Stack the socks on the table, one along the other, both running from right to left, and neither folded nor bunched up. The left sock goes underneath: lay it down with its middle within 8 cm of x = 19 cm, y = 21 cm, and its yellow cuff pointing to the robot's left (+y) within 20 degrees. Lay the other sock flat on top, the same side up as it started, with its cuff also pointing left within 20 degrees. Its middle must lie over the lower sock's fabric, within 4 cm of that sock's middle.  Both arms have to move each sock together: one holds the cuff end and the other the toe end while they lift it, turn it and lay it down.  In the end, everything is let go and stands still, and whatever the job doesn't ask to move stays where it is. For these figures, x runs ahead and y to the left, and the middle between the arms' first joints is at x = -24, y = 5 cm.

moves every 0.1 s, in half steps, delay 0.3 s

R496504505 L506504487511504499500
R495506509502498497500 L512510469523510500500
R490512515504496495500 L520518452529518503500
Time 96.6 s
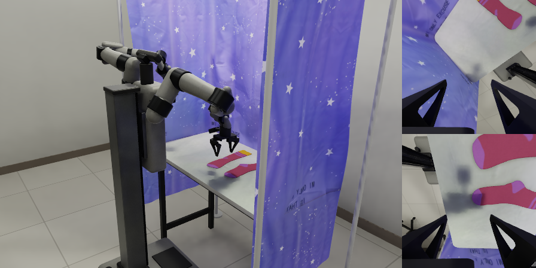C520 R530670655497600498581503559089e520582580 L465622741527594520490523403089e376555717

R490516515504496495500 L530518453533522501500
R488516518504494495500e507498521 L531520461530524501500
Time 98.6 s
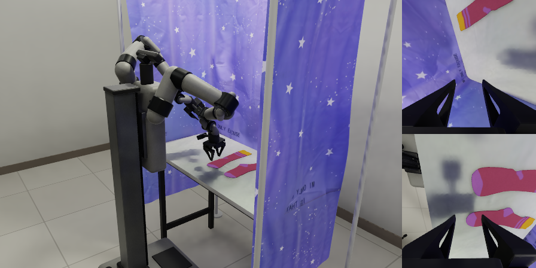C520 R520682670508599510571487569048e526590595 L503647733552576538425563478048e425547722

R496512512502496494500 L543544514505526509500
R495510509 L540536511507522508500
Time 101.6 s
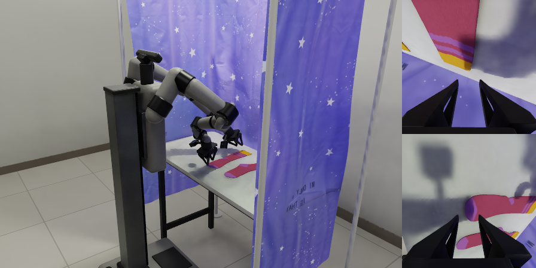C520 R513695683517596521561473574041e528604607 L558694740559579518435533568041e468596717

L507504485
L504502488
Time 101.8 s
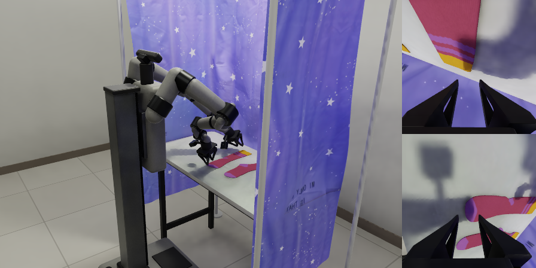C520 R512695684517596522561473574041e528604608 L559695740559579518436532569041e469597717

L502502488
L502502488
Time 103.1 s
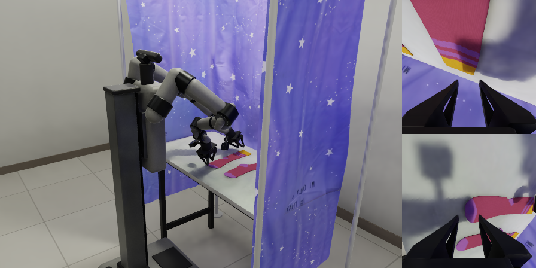C520 R513695684518596522561472574041e528605608 L560695738560579517437533570041e469598716

R498514509502498501483 L505518494500500500483
R498512509503498500483 L505514497500500500483
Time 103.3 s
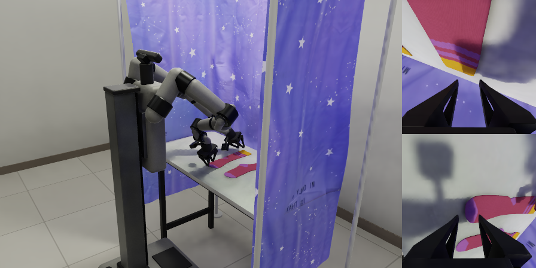C520 R514698683519596521561472574041e528606608 L561697739560578517437533570041e470600715

R499510507502498501482 L504514498500500500483
R498508506502498501492 L501510498500500500493
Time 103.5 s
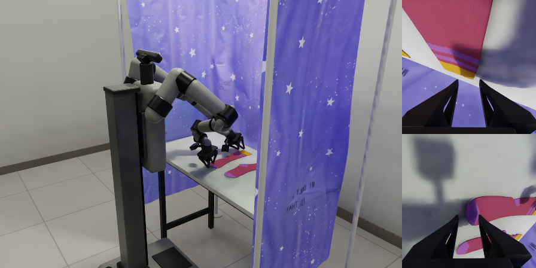C520 R514700683518596521561472574033e527607609 L561699738560578517437533570033e470602714

R498504503502498501490 L500508497500500500490
R498504503502500501494 L498506499500500500495
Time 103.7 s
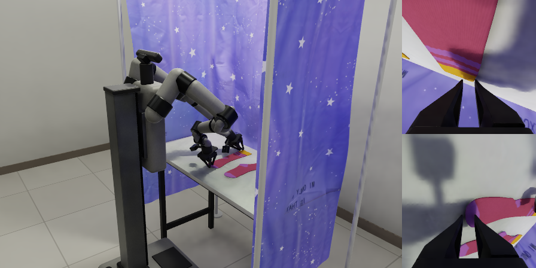C520 R514701684519596521561472574020e527608609 L561700738560578517437533570020e471603713

R499504504502500501487 L498506499500500500488
R496504502499500502489 L498504499500500500490
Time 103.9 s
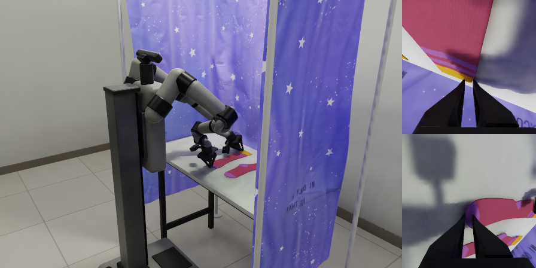C520 R514701684519596522561472574013e527608609 L561701738560578517437533570013e471604712

R494494501499500502491 L497494498500500500492
R494482501500498503491 L494484498499500502493
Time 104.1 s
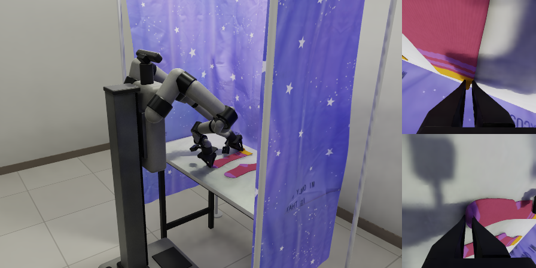C520 R514701684519596522561471574010e527608609 L562701738560578517437533570009e471604712

R496454499500498503491 L492462494499500502493
R498432499 L493438505
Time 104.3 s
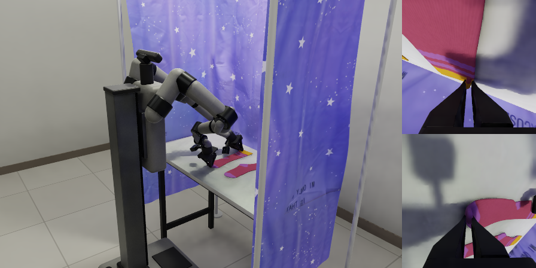C520 R514701684519596522561471574010e527608609 L562701738561578517437534570009e471604713

R502452501 L498452512
R500486503 L502480517
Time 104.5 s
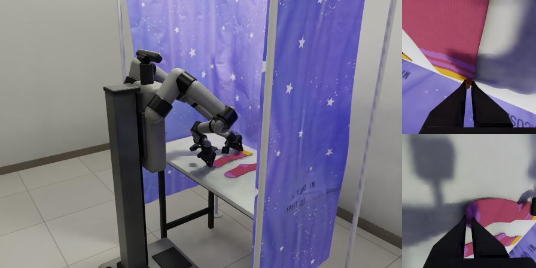C520 R513698684518596522560472574010e528606608 L560699735560579514438535570009e470600715

R496504502 L501502511
R496504502 L499508504
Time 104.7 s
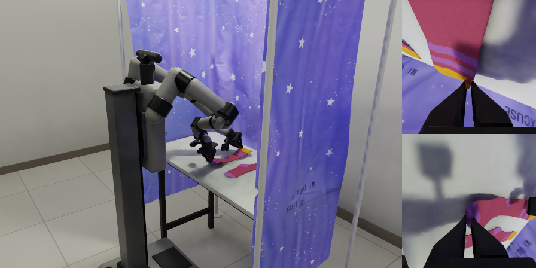C520 R515692684519595523560470574009e528603607 L561692736561578514439535571009e469596716

R500500500500500500492 L500500500500500500493
R500500500 L500500500
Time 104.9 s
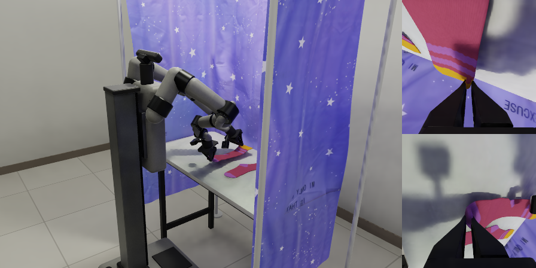C520 R514692684519596523560470574009e528602607 L561692737561578516438535571009e469595717

L499500504
R496500499
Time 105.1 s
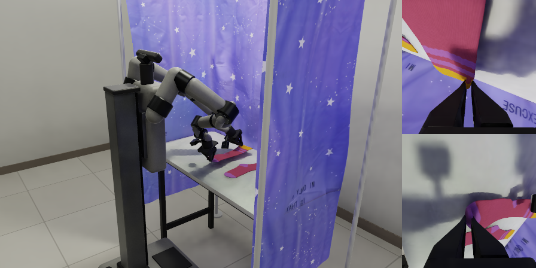C520 R514693684519596522560471574009e528602607 L561693737561578516438534570009e469596716

R494500501
hold
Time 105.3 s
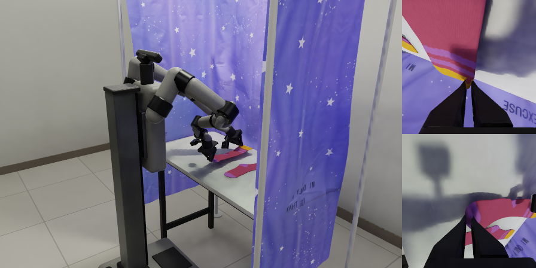C520 R515693684519596522560471574009e528602607 L561693737561578516438534570009e469596716

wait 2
R500480500500490503492 L480480515502488501493
R503462500500480503492 L462458528505478504493
R512444502500470500492 L445444543505470507493
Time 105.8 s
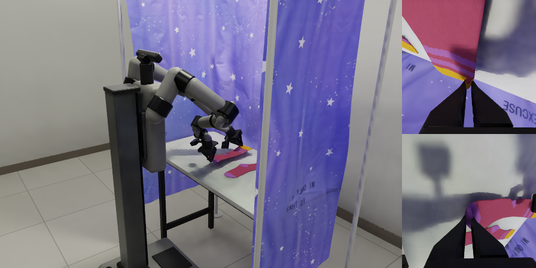C520 R515693684519596522560471574009e528602607 L561693737561578516438534570008e469595717

R518440507502466497492 L443436559507464503493
R515454507502466497492 L435452556505464504493
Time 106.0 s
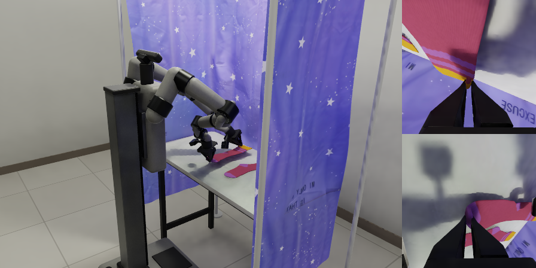C520 R513691683515596522556474578009e528598606 L557691737558579519433534566008e467591719

R515470504501468498492 L434472544503466505493
R512484502501478498492 L455486531503478502493
